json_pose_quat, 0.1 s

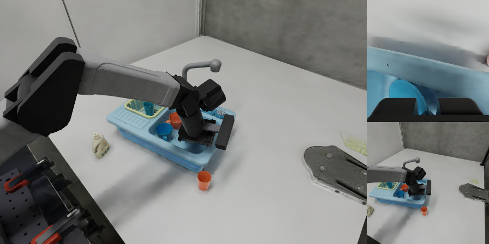R 548 -97 74, 35 -1 -94, -88 -36 -32, 2. Camera 214 -394 568, 53 51 -68, 70 -72 0
{"arm": {"position": [0.548, -0.097, 0.074], "rotation": [0.096, -0.809, 0.560, -0.150], "gripper": 0.002}}

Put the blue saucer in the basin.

{"arm": {"position": [0.548, -0.096, 0.076], "gripper": 0.018}}
